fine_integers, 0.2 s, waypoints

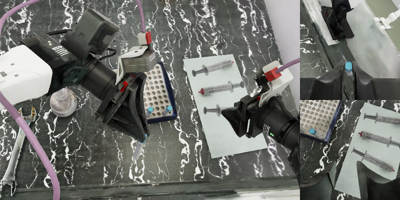R 262 -254 164, 73 46 -51, 53 -85 -1, 36. L 174 -41 222, -54 -83 -12, -75 41 53, 14. Camera 23 15 703, 41 -13 -90, 1 -99 14
26207,-25392,16442,-24162,-6860,-13677,3643,17390,-4131,22193,11953,-12119,3301,1362

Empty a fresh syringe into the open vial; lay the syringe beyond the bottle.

26212,-25391,16443,-24168,-6841,-13662,3648,15343,-3506,23642,12798,-10681,1229,0
